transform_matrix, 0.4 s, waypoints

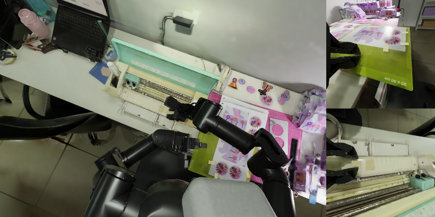R 382 189 59, 2 47 -88, 100 -5 0, 25. L 281 -77 17, 17 -69 -70, -16 68 -71, 0. Camera 167 146 1051, 22 8 -97, 36 -93 0
right matrix: 0.049 0.999 0.024 0.382 0.882 -0.054 0.468 0.189 0.469 -0.002 -0.883 0.059; gripper: 0.025
left matrix: -0.972 -0.161 0.173 0.281 -0.236 0.681 -0.694 -0.077 -0.006 -0.715 -0.699 0.017; gripper: 0.000

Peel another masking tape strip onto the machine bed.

right matrix: 0.098 0.994 0.043 0.382 0.890 -0.107 0.443 0.151 0.446 -0.005 -0.895 0.123
